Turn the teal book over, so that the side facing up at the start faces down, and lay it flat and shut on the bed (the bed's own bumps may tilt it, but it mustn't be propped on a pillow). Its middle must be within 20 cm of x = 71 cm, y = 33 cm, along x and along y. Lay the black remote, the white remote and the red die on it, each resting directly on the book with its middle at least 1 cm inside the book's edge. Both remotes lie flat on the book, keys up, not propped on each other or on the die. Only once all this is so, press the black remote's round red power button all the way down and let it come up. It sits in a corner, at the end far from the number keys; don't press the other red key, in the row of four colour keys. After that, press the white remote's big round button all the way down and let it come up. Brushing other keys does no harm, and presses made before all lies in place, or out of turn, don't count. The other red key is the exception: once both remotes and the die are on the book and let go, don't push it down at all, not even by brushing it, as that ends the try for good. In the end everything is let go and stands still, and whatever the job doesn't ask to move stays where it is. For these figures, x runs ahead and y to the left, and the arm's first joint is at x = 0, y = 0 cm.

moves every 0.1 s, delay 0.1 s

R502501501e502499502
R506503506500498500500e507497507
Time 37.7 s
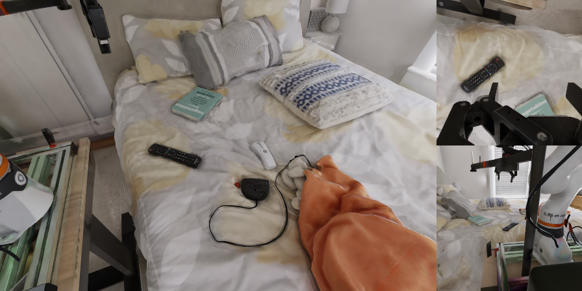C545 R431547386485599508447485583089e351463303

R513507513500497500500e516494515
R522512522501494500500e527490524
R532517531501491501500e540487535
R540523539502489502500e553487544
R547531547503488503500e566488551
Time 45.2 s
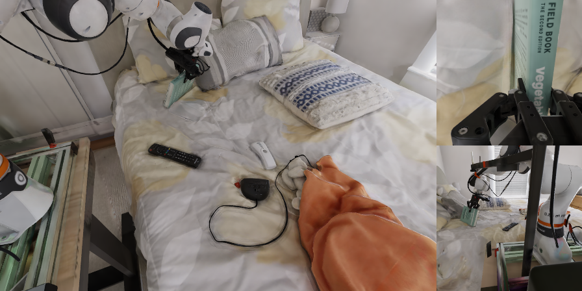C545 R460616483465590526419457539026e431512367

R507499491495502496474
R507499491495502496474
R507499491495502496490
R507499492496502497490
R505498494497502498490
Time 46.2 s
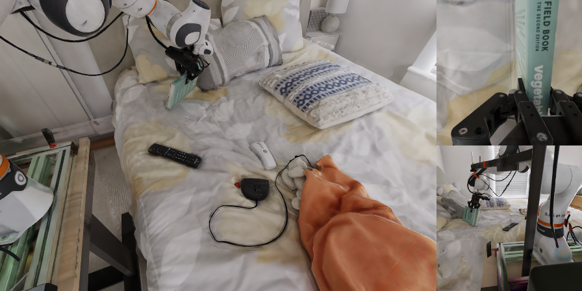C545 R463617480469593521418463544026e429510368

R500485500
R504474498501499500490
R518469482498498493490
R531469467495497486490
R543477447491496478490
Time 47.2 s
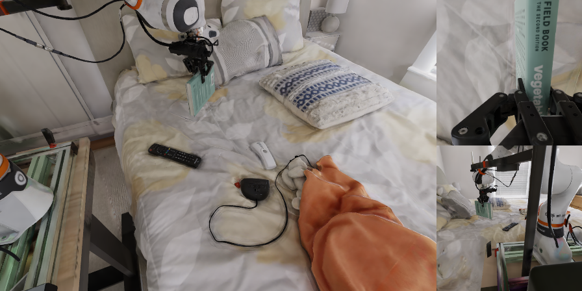C545 R487606456508600503408506539026e422493362

R534518432487491465490
R531521434488490466490
R523522446490490471490
R515523458491491476490
R502523478494493482490
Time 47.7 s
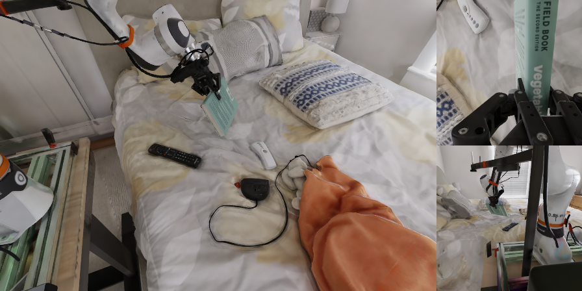C545 R505612429552584488420553527026e413487364

R494524495496494487490
R490526508497495491490
R490526513498495493490
R494521512498495496490
R498516510498496498490
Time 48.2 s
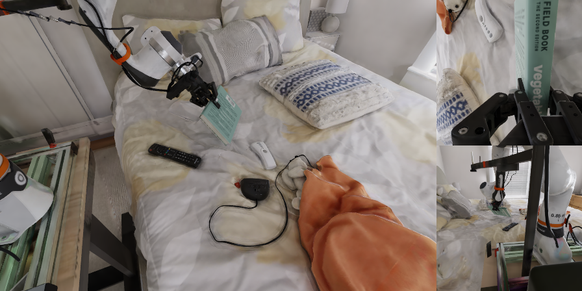C545 R503618423566574486429567522026e408489369

R501512509498496499490
R502509509499496499490
R502508509499496499490
R501509510499496500490
R500509510499496500490
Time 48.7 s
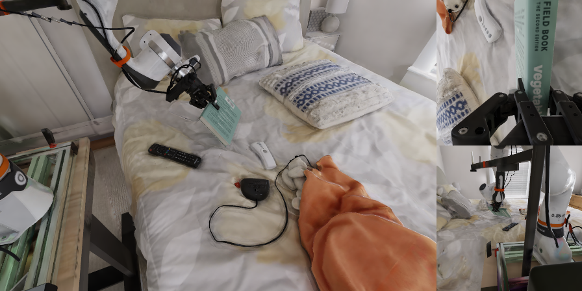C545 R503619423567573486430568521026e407490371

R501508509499497500490
R501505506
R501502503
hold
hold
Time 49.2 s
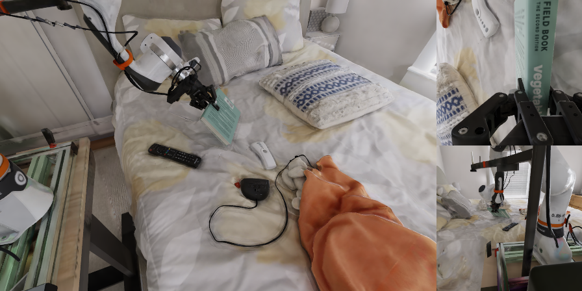C545 R503622426567573487430569519026e407492373

R500498498
R500499498
R500499498
R500499498
R500499498
R500499498
R499499498
R499499499
R499499499
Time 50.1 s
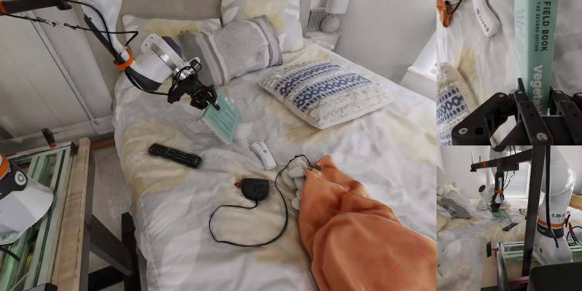C545 R504622426567573487430569519026e407492373

R498499499
R498499499
R498499500
R498499499
R493505501499500495540
R488511502497500490540
R482522504497501489540
R477533504498502490532
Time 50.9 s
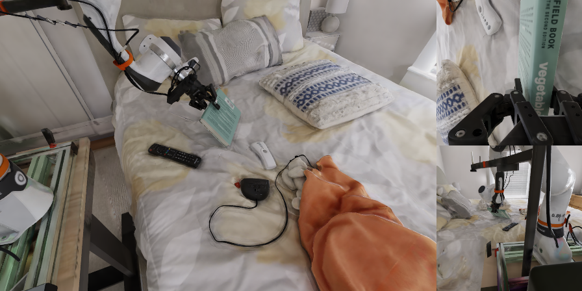C545 R502622427570570487432571517039e406493374

R478540503498502493523
R483542501499502496515
R488537501500502497506
R492533502500502497500
R490525505500502497500
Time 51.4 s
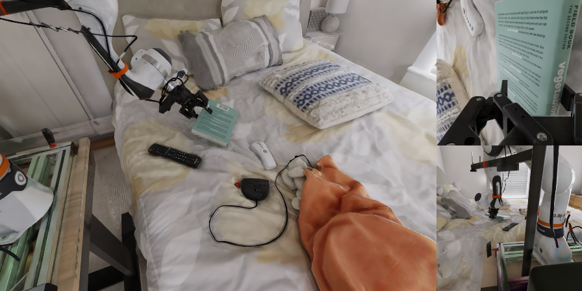C545 R493632428572568486434574515066e402498379

R487520507501502497500
R483515508501502497500
R481511508500502497500
R482501506502502503500
R483492503503503509500
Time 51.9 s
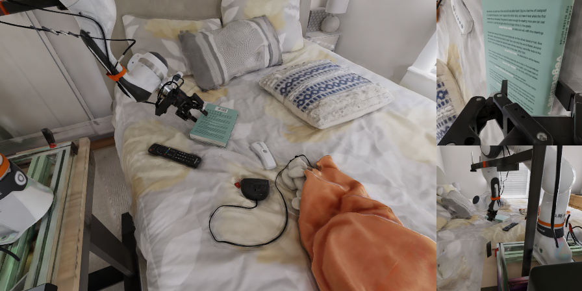C545 R488636431573568487434574515066e401499381

R487484499504504514500
R487480495505503519500
R489487492503502516500
R489496490502502511500
R487506490500502507500
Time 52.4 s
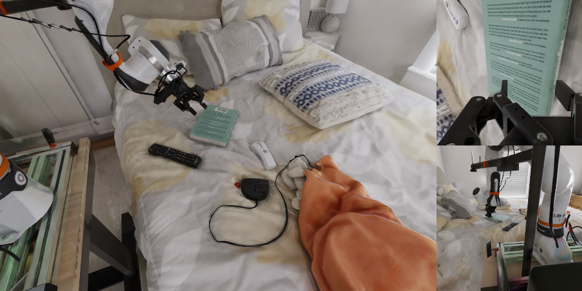C545 R487628433563577490426564520066e404493375

R484514492500502505500
R484516494499502504500
R487515494499502504500
R492512495
R497508497
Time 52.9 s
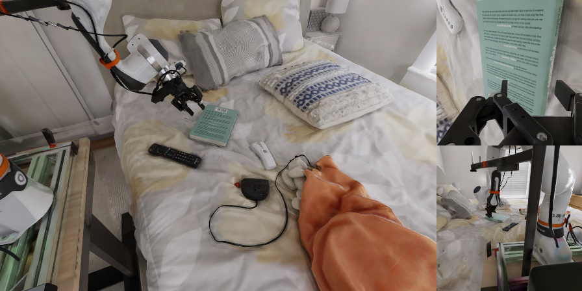C545 R484629432560579489423561520066e404491373

R501505498
R502503500
R502503501
R502502502
R502501503
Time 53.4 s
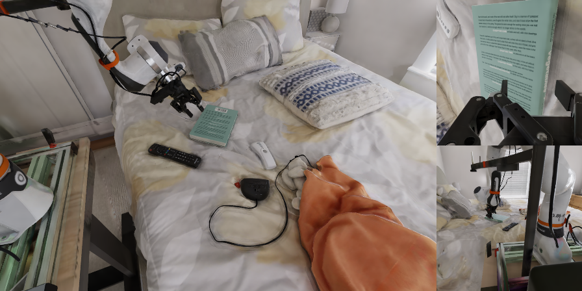C545 R483630430559580488422560521066e405491373

R502501503
R502500503
R502500503
R502500503
R502500502
hold
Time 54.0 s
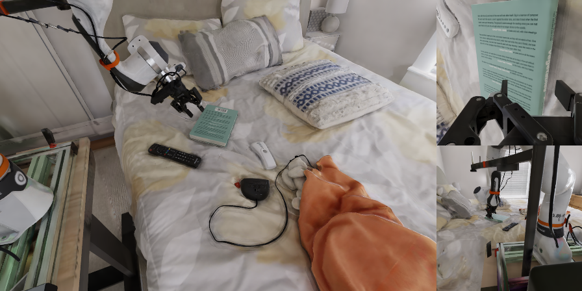C545 R483630431559580489423560521066e405491373

hold
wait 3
R499487499501501500500
R498475497502503500500
R494473486507516503520
R488473474511528506520
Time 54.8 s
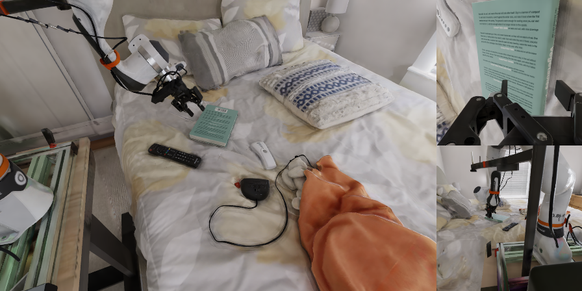C545 R484629432558581489423559524068e405491373

R482479460514539509517
R476484451516546511508
R473488447517550511500
R471489447517551511500
R470489447517552511500
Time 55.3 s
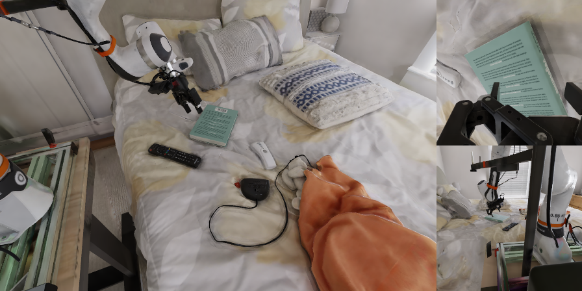C545 R482625422539590482439540568086e407485365

R469489448517552512500
R468489449518552512500
R468489450518552511500
R467493446519552511500
R464497442519552511500
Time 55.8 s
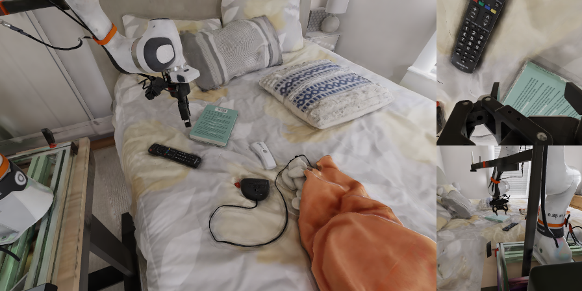C545 R476625406513598487491514599086e410478355

R462508438514541509500
R461518436509529506500
R465518448504517503500
R469516461502509502500
R476506477501504501500
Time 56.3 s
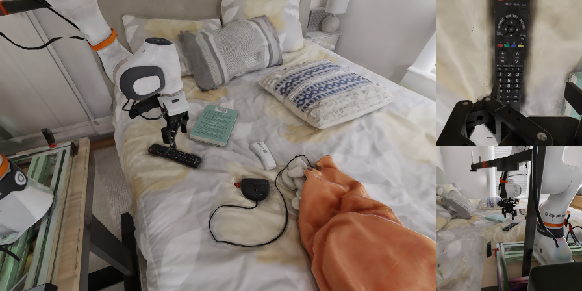C545 R468631386501600500532500595086e413474345

R483500488
R487497493
R490495495
R490495495
R490495494
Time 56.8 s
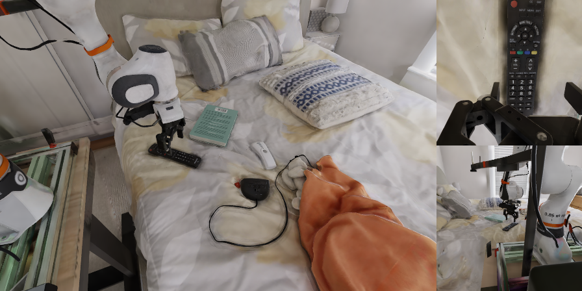C545 R465633383500600501533499594086e414474344

R491495494
R493495496
R496495498
R498497499
hold
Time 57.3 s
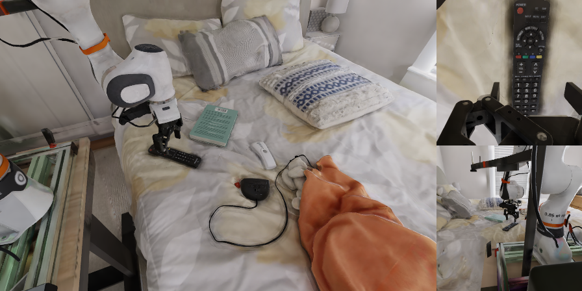C545 R463632381500600501534499594086e412473343

hold
R501502501
R501502501
R501502501
R501502501
R501502501
R501502501
R501502501
R501502501
R501502501
R501502501
R501502501
R501502501
R501501501
R502501501
hold
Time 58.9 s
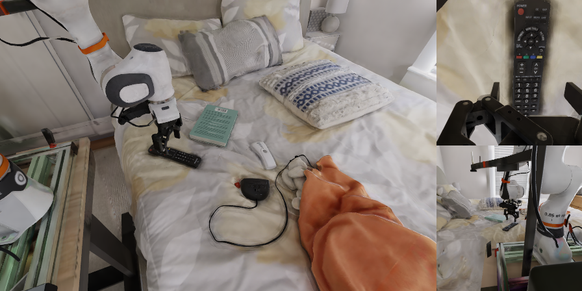C545 R463632381500600501534500594086e412473343

hold
R501507501499500500500
R501514502498500501500
R501521502
R502525503
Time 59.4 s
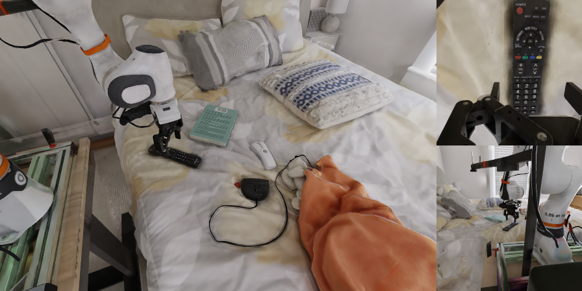C545 R463634382499600500534500594086e413474344

R503526502
R503525501
R503521500
R502517500
R501510500
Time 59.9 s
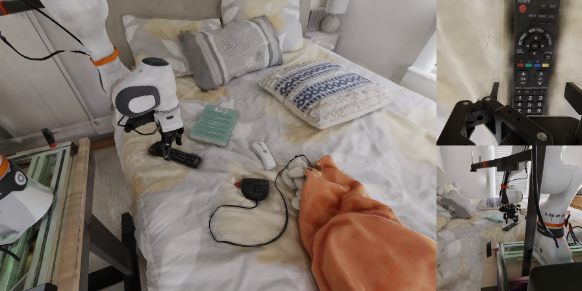C545 R463642382498600498533502594086e418479348

R501505499
hold
hold
R502499500500501498460
R502499500500501498460
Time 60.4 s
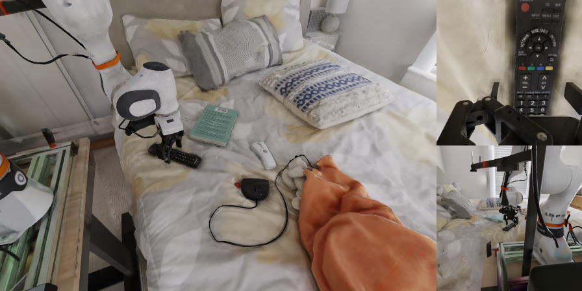C545 R463644382498600498533502594085e420481350

R501500499500501498460
R500500499500500499460
R499500498500500499460
R499500498499500500460
R499500498500500500460
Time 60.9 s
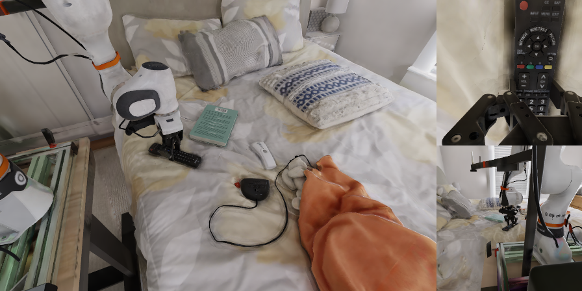C545 R463644382499600499534502594048e419481350

R499500498500500500460
R499500498500500500460
R499500498
R499489498
R499478498
R499460499500499500490
R499442501500498500490
R506440516500483501490
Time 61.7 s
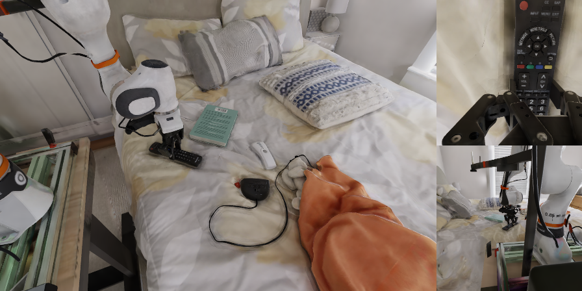C545 R464641382500600499534501594048e418480349

R513445530500470502490
R523460545501454503490
R532476556501445503490
R540488562501440503490
R546496564501438503490
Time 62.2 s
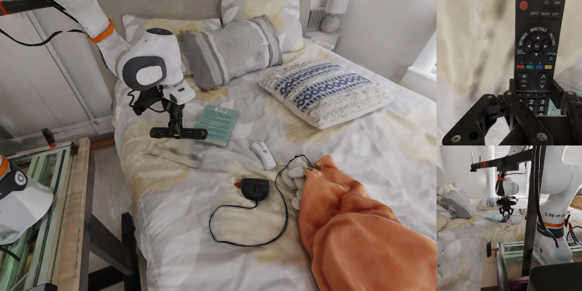C545 R470625398499600501484499599048e414475346

R549502566501437504490
R550504568501436504490
R549504566501439504490
R548503564501441504490
R543506555501451503490
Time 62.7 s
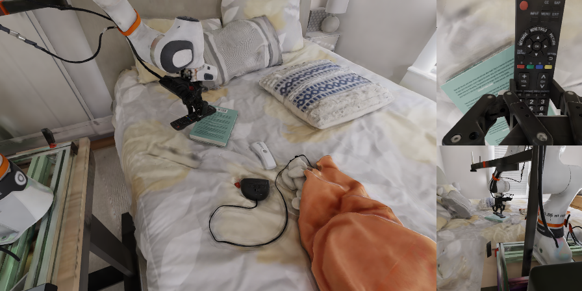C545 R482625419496600500424497565048e424485350

R538509546501459503490
R529517530501473502490
R521524518500483502490
R515522508500490501490
R510517503500494501490
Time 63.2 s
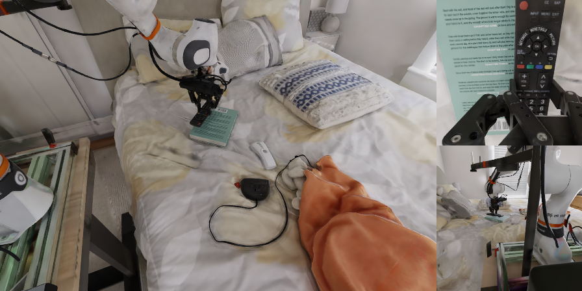C545 R490631432495600499405495531048e432498355

R509509502500496500490
R509503502501496500490
R510499502501496499490
R510498502501497499490
R509498502501497499490
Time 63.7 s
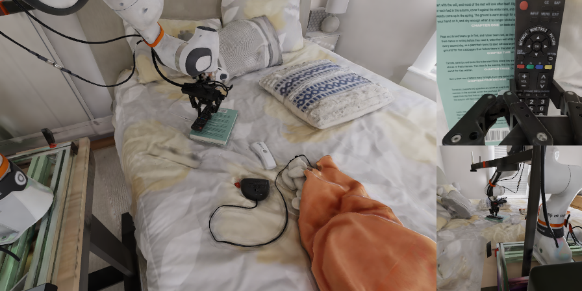C545 R490635432493600498405494529048e434502356

R509498502501497499490
R509498502501497499490
R509498502501497499490
R508498503
R506498502
R503499502
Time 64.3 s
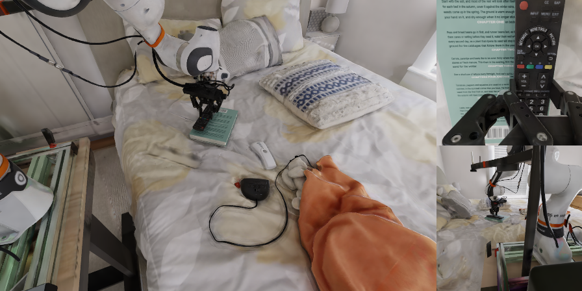C545 R492635432495600499404495527048e435502356

hold
hold
hold
hold
hold
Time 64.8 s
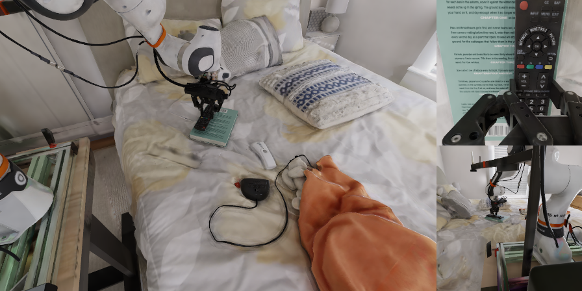C545 R493635433495600500404495527048e435503356

hold
hold
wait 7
R500499499500500500517
R500499499500500500517
R500499499500500500517
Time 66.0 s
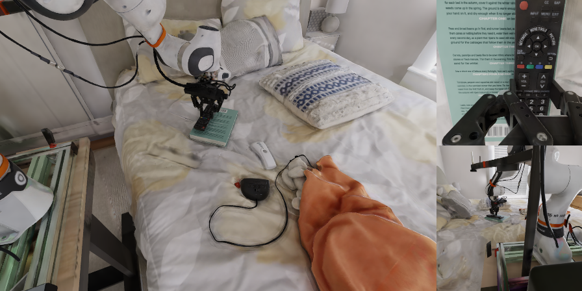C545 R492635433494600499404495526050e435503356

R501498500500500500511
R501486500
R501474500
R513465489500495500516
R524459478501490500516
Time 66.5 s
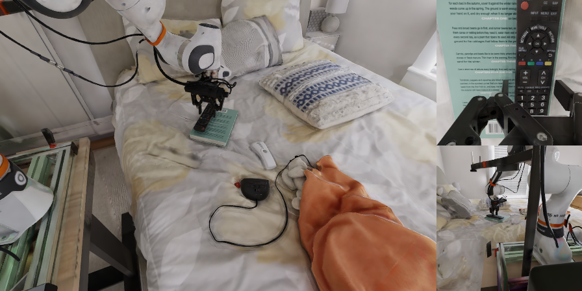C545 R493632433495600498404495526066e435502355

R543468461501482499513
R558480449502477499505
R566491442502473499500
R569498441502471499500
R570503445502471499500
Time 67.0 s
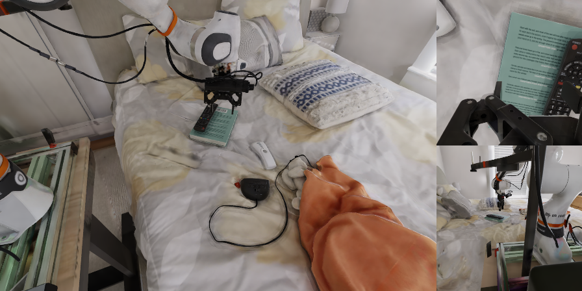C545 R514621414497600497400497498080e439499346

R571507450503471499500
R571516454503475499500
R571523455503479499500
R565533461503486499500
R559540467503491500500
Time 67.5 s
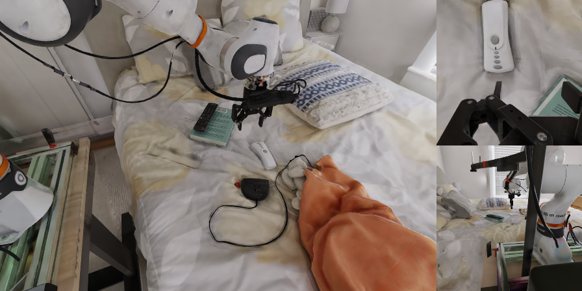C545 R539624392500600498405499469080e447508337

R546537478502495500500
R537532487502497499500
R525522496
R516513501
R510507503
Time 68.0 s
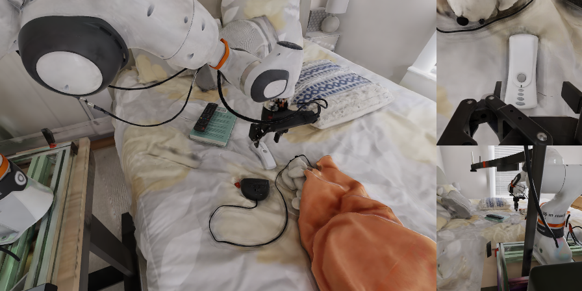C545 R550633385499600499406499466080e452521334

R507504504
R505503504
R504504504
R503505503
R502505502
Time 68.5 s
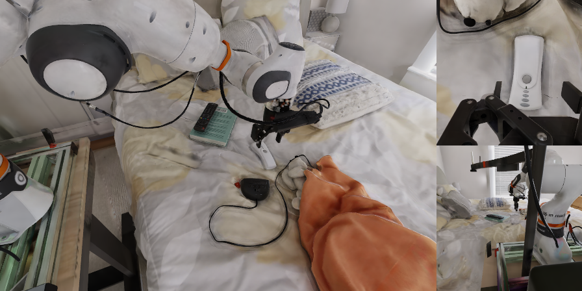C545 R552633386500600499406500465080e453523335

R501503501
hold
hold
hold
hold
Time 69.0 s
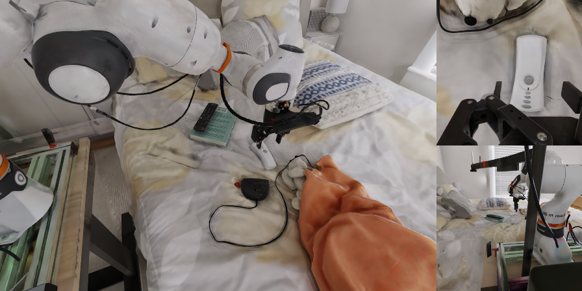C545 R553634386500600500406500465080e453525335

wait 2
R501508497499501500500
R502517495
R502522494498502500500
R503525494
R505522495
R506518496
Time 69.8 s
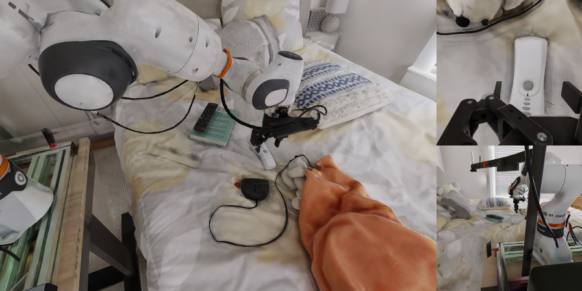C545 R552639385499600499406498465080e453528335

R506515498
R506513499
R505512499
R504511499
R504511498
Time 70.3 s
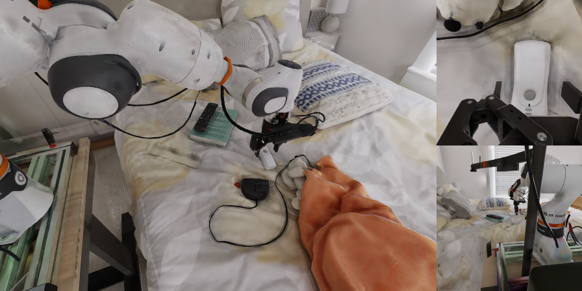C545 R552644384498600499406498466080e454532336

R504510498
R504508498
R504505499
R504503499
R504502499
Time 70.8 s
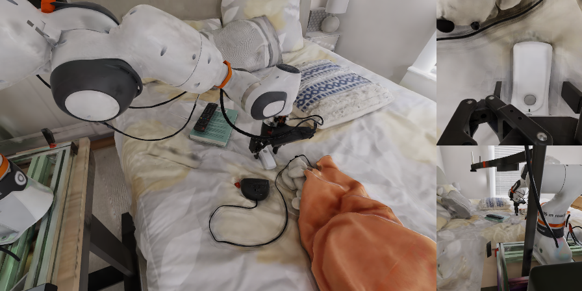C545 R551647384498600499406498466080e454533336

R504502499
R504503499
R503502499499501498460
R501502499499501499460
R500501500499502500460
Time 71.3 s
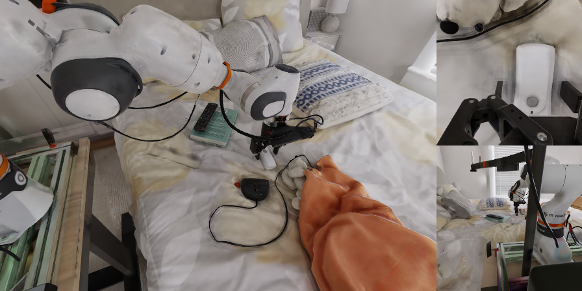C545 R552647384500600498406499465073e454533336

R500501500500502500460
R500500500500501500460
R500500500500501500460
R500500500500500500460
R500500500500500500460
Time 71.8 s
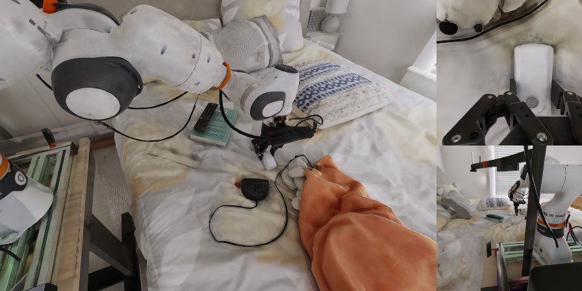C545 R552647384500600497406499466047e454533337

R500500500500500500460
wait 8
R500489500
R500477500
R499458501
R497441501500501501490
R479440515500507502490
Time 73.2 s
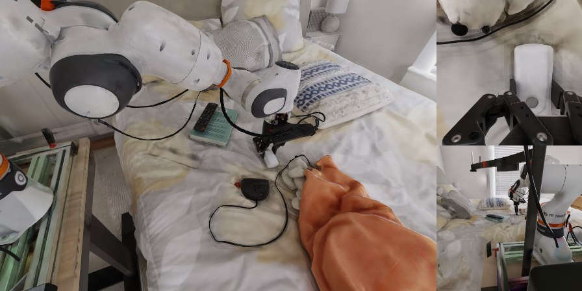C545 R554643384502600498406501467047e453531337

R460446528500512503490
R438463546500518503490
R423478556500522503490
R417487561500525503490
R416491558499526502490
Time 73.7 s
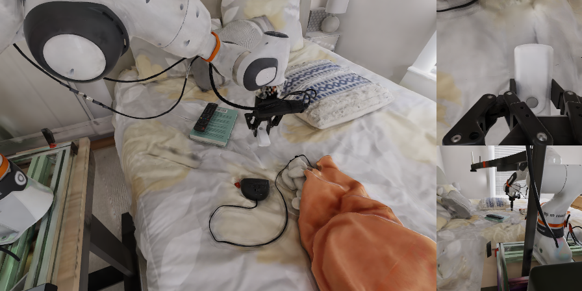C545 R544630400503600498401502486047e449518341

R421490552499526501490
R427489547499526501490
R438490537499523501490
R447492529499519500490
R464502513499513500490
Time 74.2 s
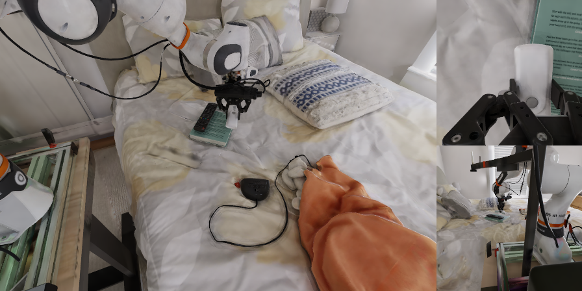C545 R519630425502600498402502517047e441510352

R476512502499508501490
R486514494499504501490
R493514492
R495512495
R495509498
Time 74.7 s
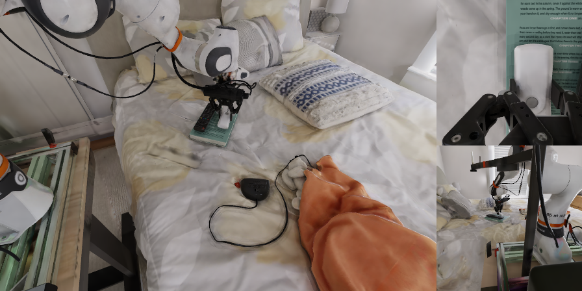C545 R513635427502600496404503526047e439510356

R494505500
R494503500
R494503500
R494503500
R494503500
R494503500
R494503500
R494503500
R494503500501500501519
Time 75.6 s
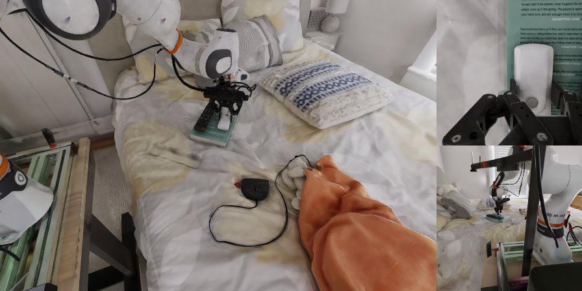C545 R513636427502600496404503526047e439510356

R494502500501500501519
R494502500500500501519
R496500499500500501513
R500485499
R503473499
